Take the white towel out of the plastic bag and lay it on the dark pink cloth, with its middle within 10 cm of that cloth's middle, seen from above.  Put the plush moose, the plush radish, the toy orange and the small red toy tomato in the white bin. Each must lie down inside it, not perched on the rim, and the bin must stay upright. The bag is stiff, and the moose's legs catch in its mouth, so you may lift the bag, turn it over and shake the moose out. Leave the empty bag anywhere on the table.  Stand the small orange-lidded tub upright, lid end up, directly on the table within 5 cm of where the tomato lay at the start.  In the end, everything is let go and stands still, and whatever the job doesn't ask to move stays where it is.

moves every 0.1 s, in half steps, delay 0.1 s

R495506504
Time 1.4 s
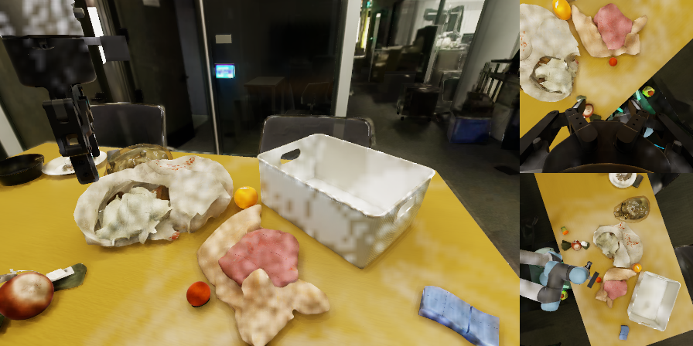C529 R440542329499600498549499413085

R477524516500502500500
R449552530500504500500
R415586545500506500500
R377620553501510498500
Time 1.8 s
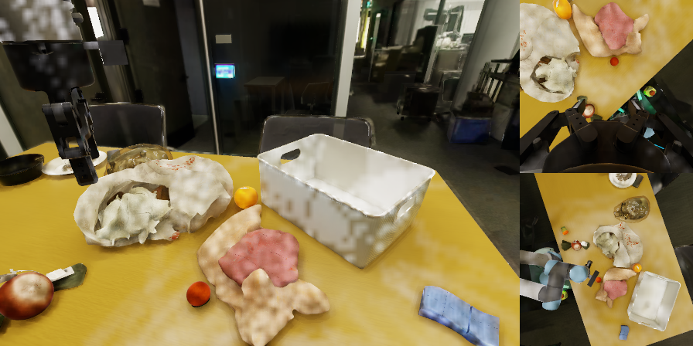C529 R437545331499600498548499412085

R343648553501512498500
R314668543501514498500
R347634527501510498500
R334640510500510500500
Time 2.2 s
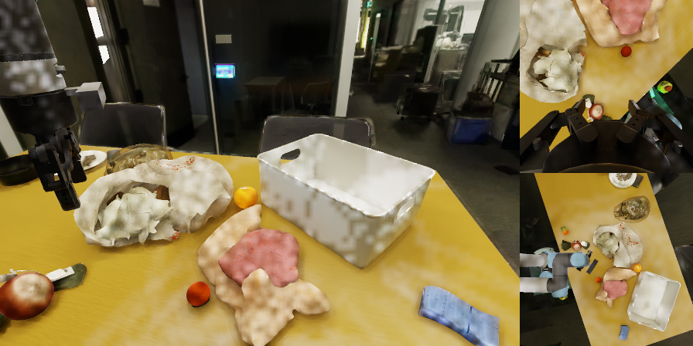C529 R418562338500600499543499410085

R328644491500510500500
R320650474500512500500
R323648459500512500500
R346630451500510500500
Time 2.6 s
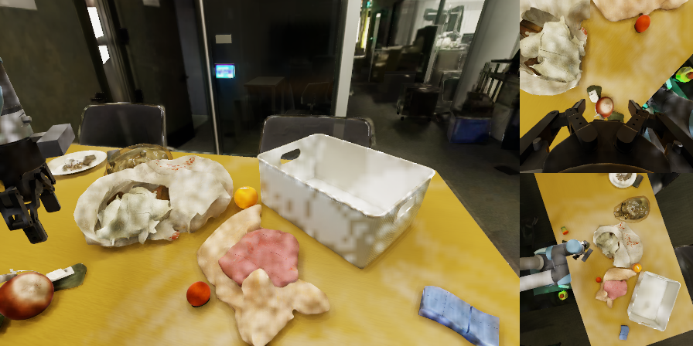C529 R398578337500600499539499408085

R383600454500508500500
R422568465
R454540478
R476522486
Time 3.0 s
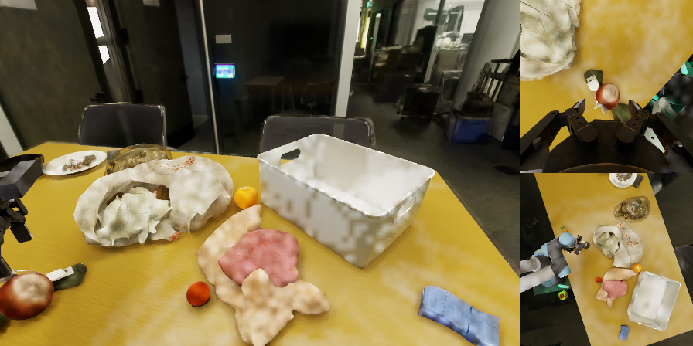C529 R386589333500600500536500407085

R489512492
R495508494
R496506495
R498506496
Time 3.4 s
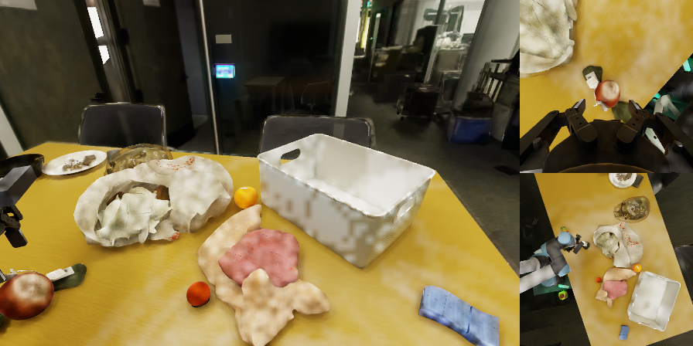C529 R384591332500600500536500407085

R498504496
hold
hold
hold
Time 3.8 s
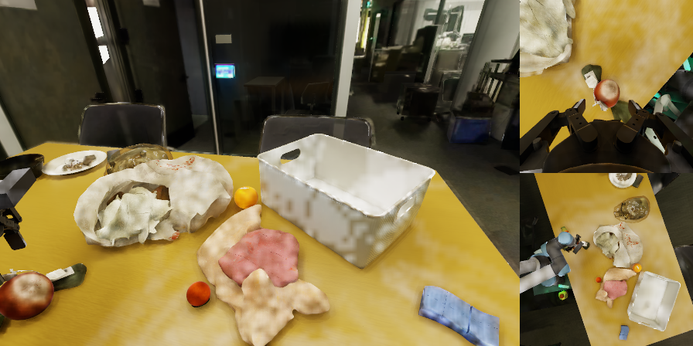C529 R383591331500600499536499407085

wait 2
R499510502
R497522500
R497534500
R496542499
R496548499
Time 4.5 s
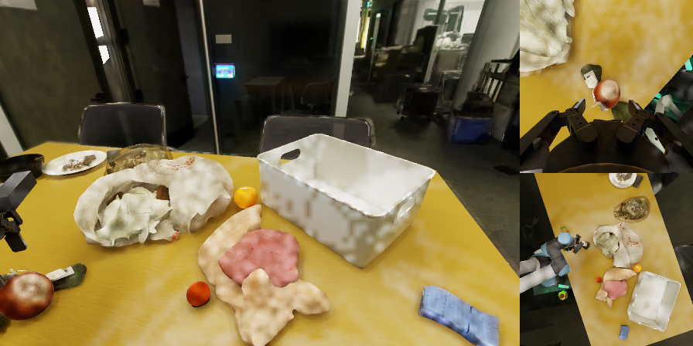C529 R383594332500600500536500407085

R494550498
R494550498
R495540497
R497540498
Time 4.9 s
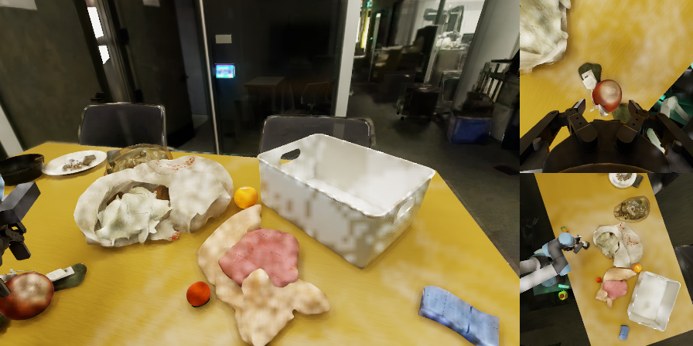C529 R382599331500600500536500407085

R498542499
R500546500
R500548500
R500550500
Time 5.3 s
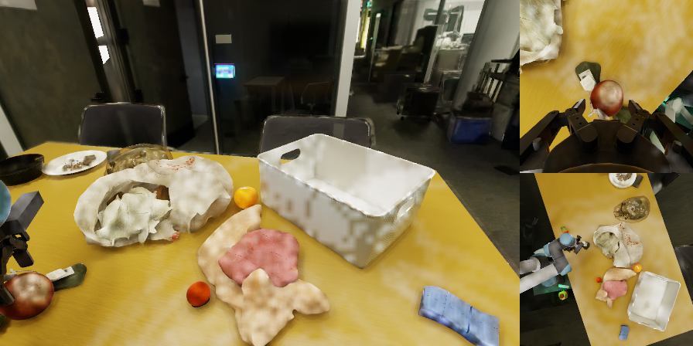C529 R382604331500600500536500407085

R500542500
R500536500
R500530500
R500528500
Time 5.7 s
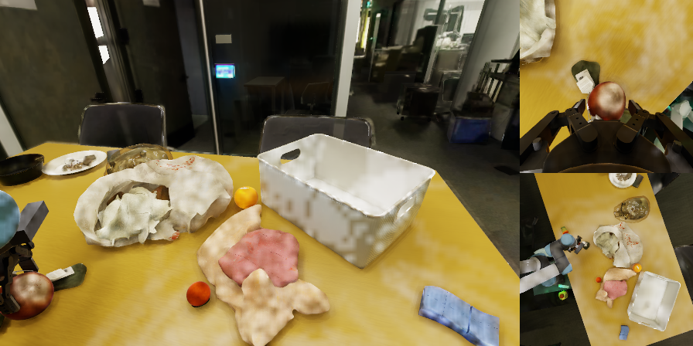C529 R382609331500600500536500407085

R500526500
R500520500500500500460
R500514500500500500460
R500508500500500500460
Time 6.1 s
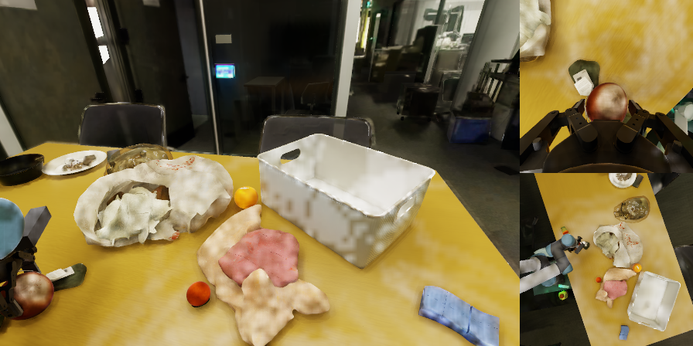C529 R382612331500600500536500407085

R500504500
R500502500500500500460
R500502500500500500460
R500502500500500500460
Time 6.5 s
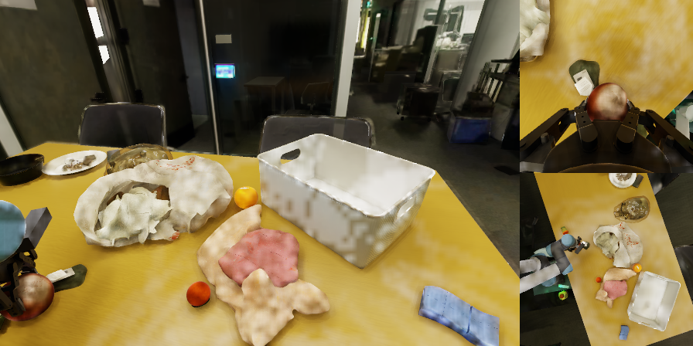C529 R382612331500600500536500407063

R500502500500500500460
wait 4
R500490497
R500478497
R500466497
R500456497
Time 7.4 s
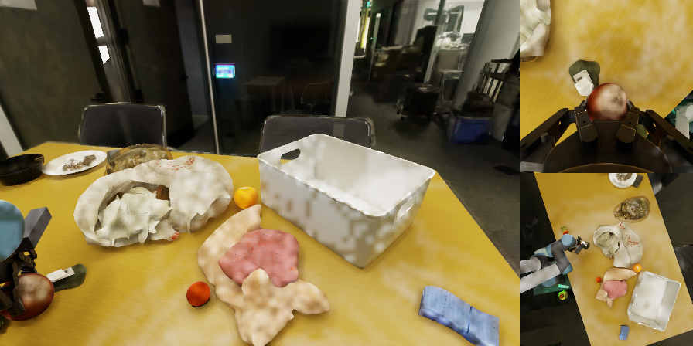C529 R382612331500600500536500407064

R500450500
R500446500
R500446503
R500444503
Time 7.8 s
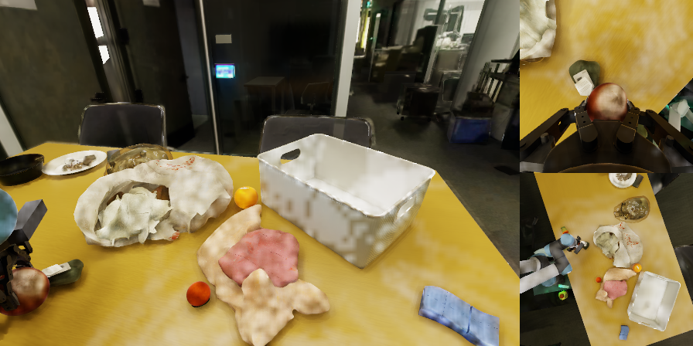C529 R382607331500600500536500407064

R500444503
R500444503
R500456503
R499468502
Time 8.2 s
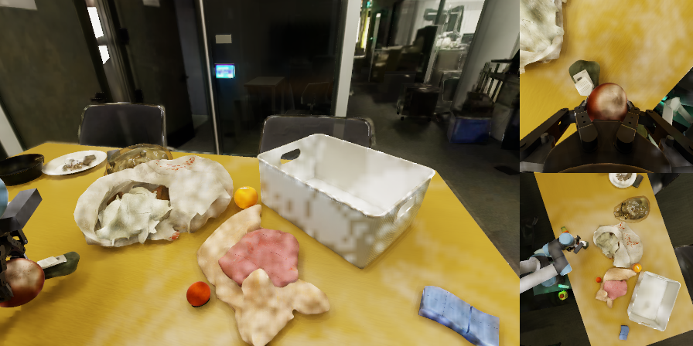C529 R382601331500600499536499407064

R499480502
R499486502
R500490503
R502492501
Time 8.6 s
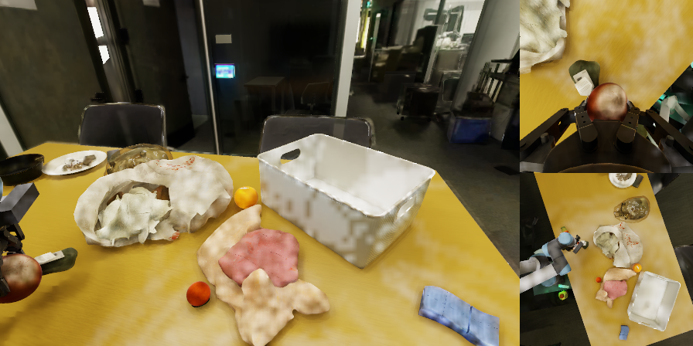C529 R382598331500600500536499407064

R502494501
R502496501
hold
hold
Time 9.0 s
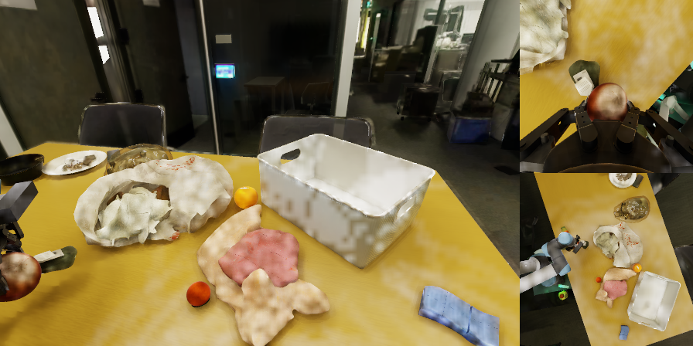C529 R382597331500600500536500407064

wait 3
R503498507
R512486525500506500490
R525470554502516501490
R544450590503526500490
R570430627506538499490
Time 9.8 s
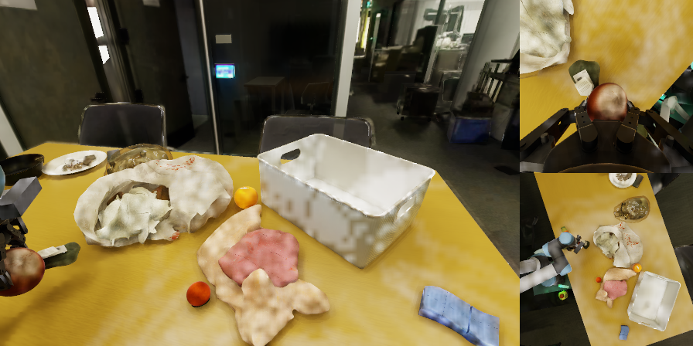C529 R384595335500600501533500405063

R599412662507550500490
R630400691508560499490
R610420653507548500490
R637416670507554500490
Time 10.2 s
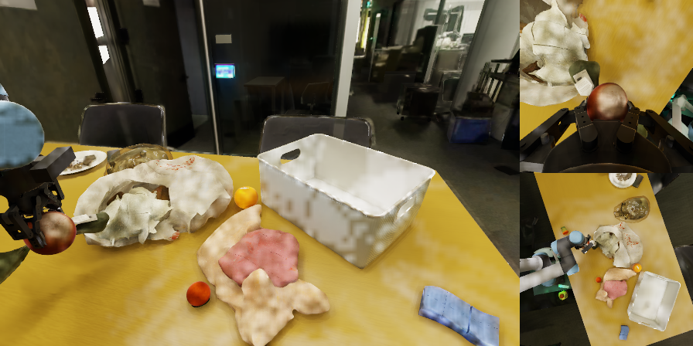C529 R396584355501600504512504401063

R668412682508562499490
R641430648507550500490
R678426664508560499490
R718424673510566500490
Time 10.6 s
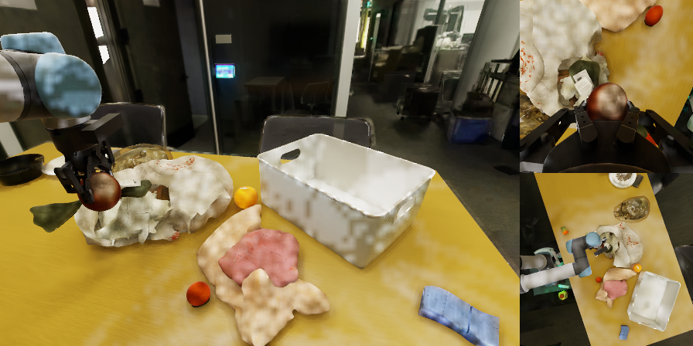C529 R411576372502600506493507400063

R682442638508554499490
R725440646510562500490
R669458604507546500490
R715456612508556499490
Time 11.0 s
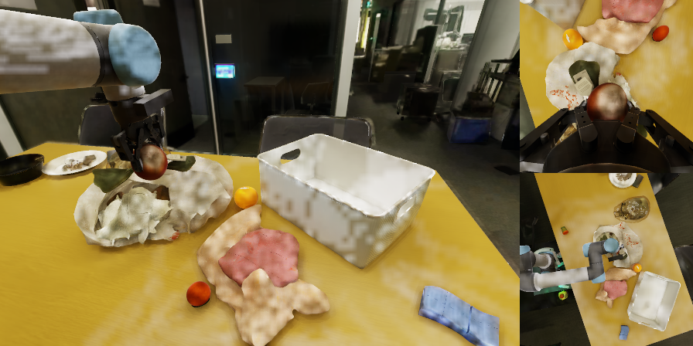C529 R438566393505599510466511407063

R760458614510566500490
R718468590508554499490
R759470587510562500490
R693482560507546500490
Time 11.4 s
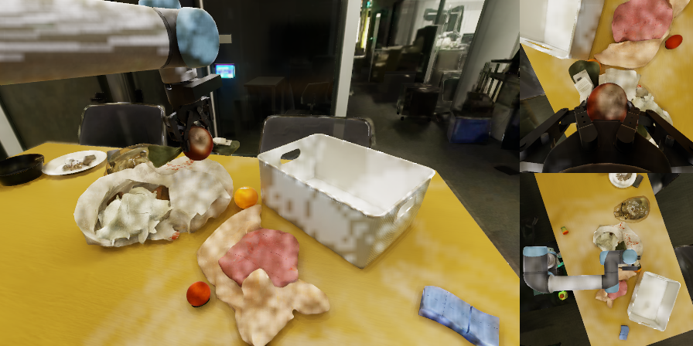C529 R465561405508599513445515418063

R731484554508554499490
R762490545510560500490
R717494532507550500490
R742500521508554499490
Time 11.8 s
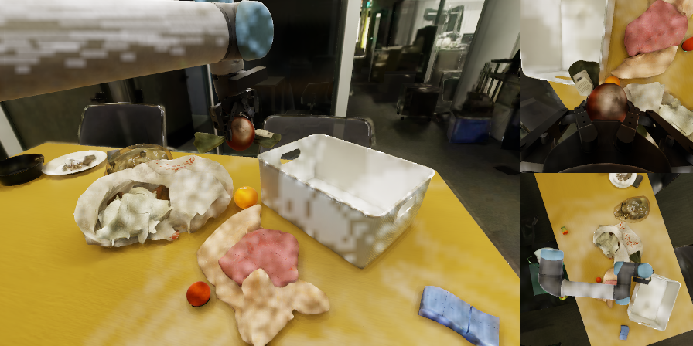C529 R493559412511598514428518433063

R750504507508556499490
R760510495508558499490
R705510490507546500490
R692514481507544500490
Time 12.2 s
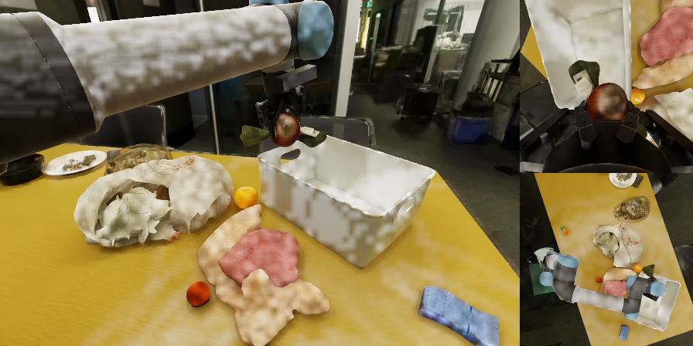C529 R518559413515598515416520449063

R668516476506538499490
R649516475506534499490
R617514477506526499490
R578512484503518500490
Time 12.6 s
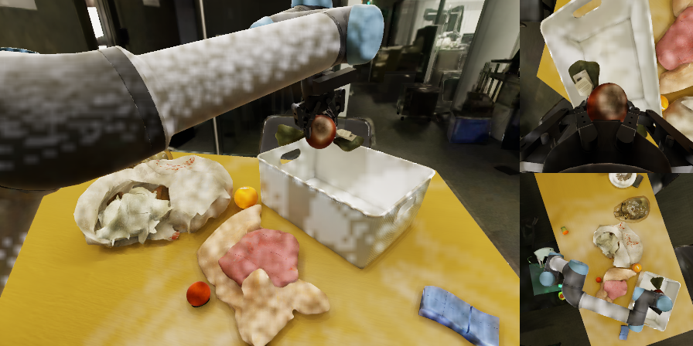C529 R542560410518597515409522466063

R546510491502510501490
R524508497
R511506498
R504506501
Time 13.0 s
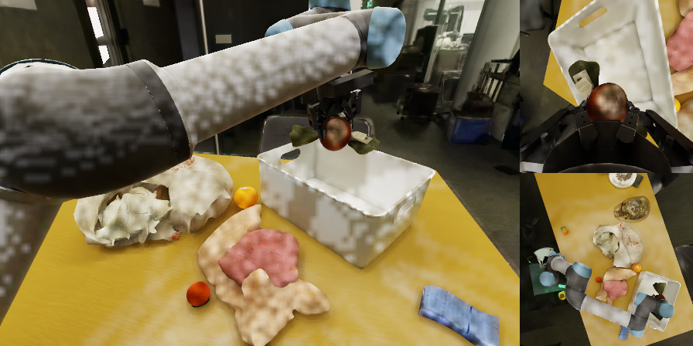C529 R547560409518597515407522470063

R502506501
R502506501
R500504500
hold
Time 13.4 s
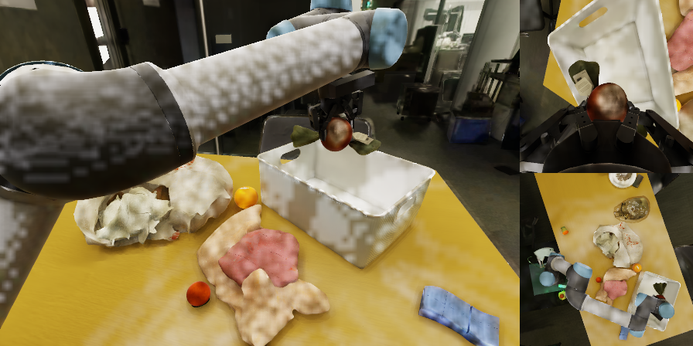C529 R547561409518597515407522470063

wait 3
R507528507500504500490
R527598524502512501490
R547688541503522502490
R559770549505530503490
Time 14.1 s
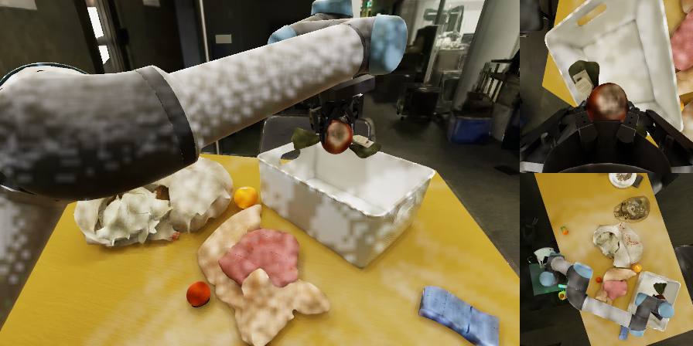C529 R549567410518597515406522473063

R547734541505526503490
R539746535505528503490
R526704523505522503490
R516648516503516502490
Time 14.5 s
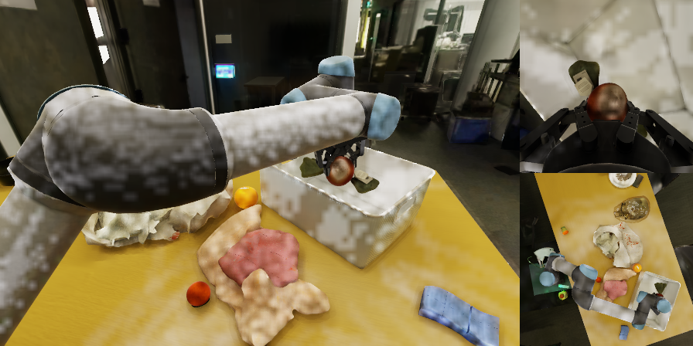C529 R555597415518597515403521485063

R509596509502510501490
R504554505
R500526503
R499514502
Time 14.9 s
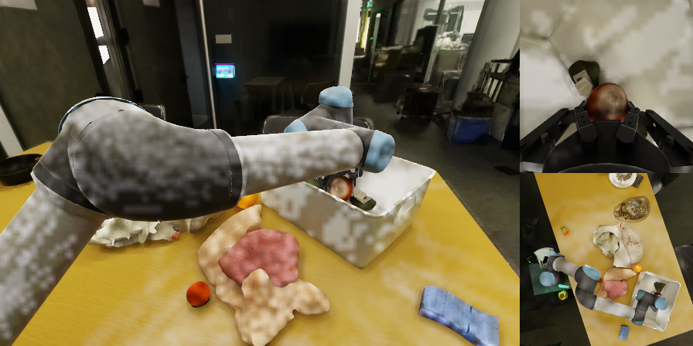C529 R557608416518597515403520489063

R499508502
R499506502
R499504502
hold
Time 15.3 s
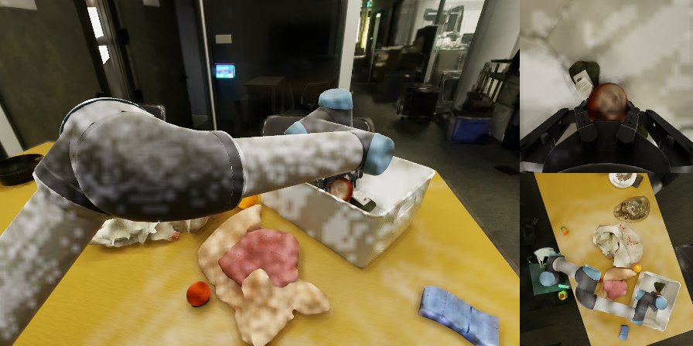C529 R557609416519597515403521490063

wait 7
R497504500500500500521
R497504500500500500521
R497504500500500500521
R497504500499500502521
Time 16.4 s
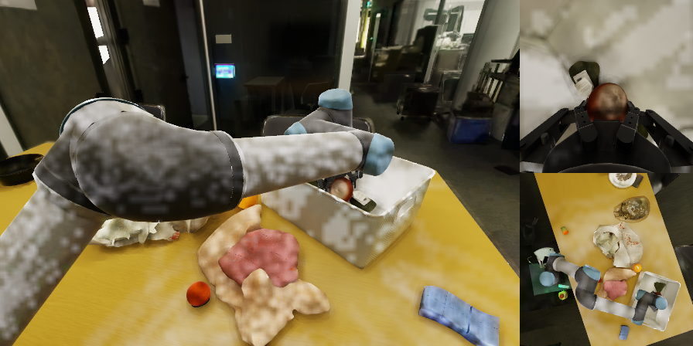C529 R557609416519597515403521490065

R497502500499500502518
hold
hold
R499496502
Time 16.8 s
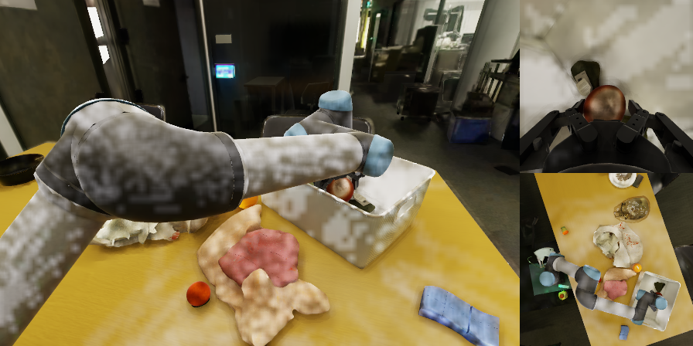C529 R557610416518597515403520490084

R499494502
R499496502
R500496500
hold
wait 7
